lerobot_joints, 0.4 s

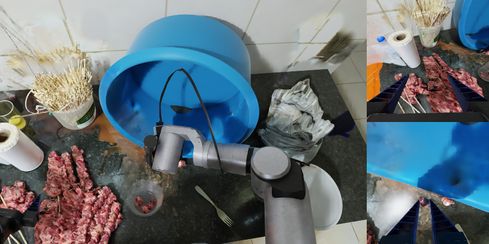R joints -83 -37 87 -82 -69 63 -21, 445 -83 45, 27 1 -96, 5 -100 0, 26. L joints 25 36 27 -142 55 59 98, 343 331 196, 80 -19 -58, -25 -97 -2, 103. Camera 152 -9 959, 43 -17 -89, -15 -98 12
{"right_j1.pos": -83.3, "right_j2.pos": -37.1, "right_j3.pos": 86.6, "right_j4.pos": -82.1, "right_j5.pos": -69.4, "right_j6.pos": 62.7, "right_j7.pos": -21.4, "right_grip.pos": 26, "left_j1.pos": 24.9, "left_j2.pos": 35.6, "left_j3.pos": 27.5, "left_j4.pos": -141.6, "left_j5.pos": 55.3, "left_j6.pos": 58.5, "left_j7.pos": 97.6, "left_grip.pos": 100}

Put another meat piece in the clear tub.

{"right_j1.pos": -87.8, "right_j2.pos": -37.2, "right_j3.pos": 87.0, "right_j4.pos": -87.4, "right_j5.pos": -71.6, "right_j6.pos": 63.9, "right_j7.pos": -15.1, "right_grip.pos": 20, "left_j1.pos": 24.9, "left_j2.pos": 35.6, "left_j3.pos": 27.5, "left_j4.pos": -141.6, "left_j5.pos": 55.3, "left_j6.pos": 58.5, "left_j7.pos": 97.6, "left_grip.pos": 100}
